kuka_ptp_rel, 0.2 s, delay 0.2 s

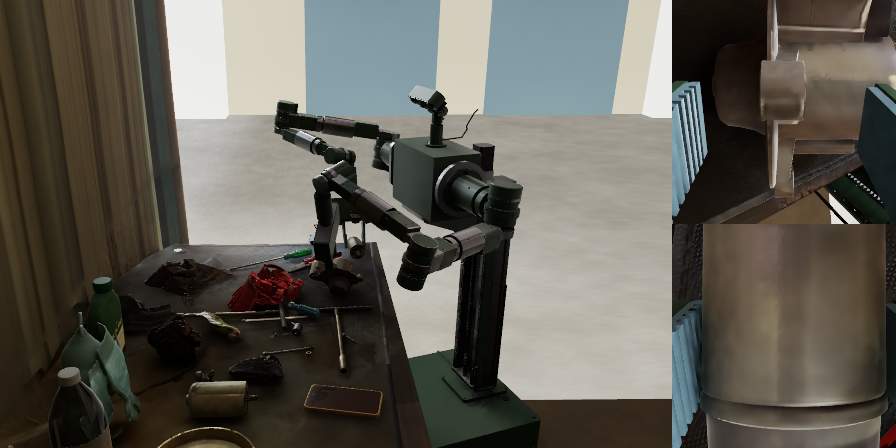R joints 10 78 -3 -123 84 63 34, 252 -44 72, 8 41 -91, 98 -18 0, 52. L joints -6 61 -12 -98 -118 85 -43, 408 162 128, -23 -39 -89, -45 -77 46, 50. Camera 947 1676 818, -32 -88 -34, -94 34 0

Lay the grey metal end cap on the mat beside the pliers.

R: PTP_REL {A1 -0.38, A2 0.01, A3 -0.37, A4 0.08, A5 -0.52, A6 -0.19, A7 -0.04}
R: GRIP(30.3)
L: GRIP(50.5)
